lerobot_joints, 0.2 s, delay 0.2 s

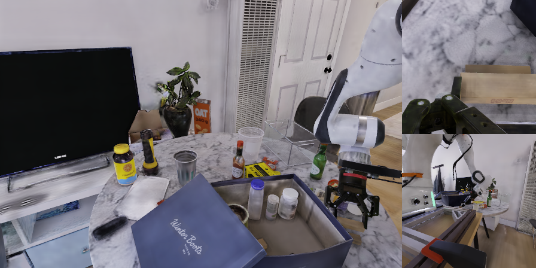R joints 7 39 -35 -133 51 111 -8, 300 -81 39, -29 65 -70, 91 42 1, 75. Camera 254 579 577, 65 -62 -43, -69 -72 0
{"j1.pos": 7.1, "j2.pos": 39.0, "j3.pos": -35.0, "j4.pos": -133.0, "j5.pos": 50.8, "j6.pos": 110.9, "j7.pos": -8.4, "grip.pos": 86}

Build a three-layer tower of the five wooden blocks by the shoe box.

{"j1.pos": 7.0, "j2.pos": 42.4, "j3.pos": -33.8, "j4.pos": -130.5, "j5.pos": 52.0, "j6.pos": 111.6, "j7.pos": -7.2, "grip.pos": 40}
